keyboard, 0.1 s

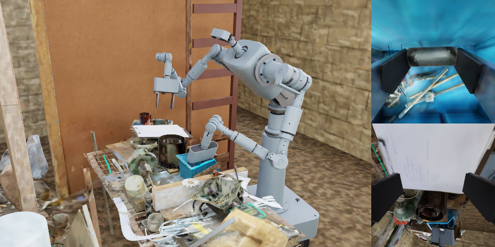R -132 643 2076, -9 96 -26, 92 18 34, 88. L 59 869 1663, -20 91 36, 87 0 50, 66. Camera 896, 0 34 94, 100 0 0

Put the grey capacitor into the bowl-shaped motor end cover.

R> r1 s3 q1 x1 L> a1 r2 x40
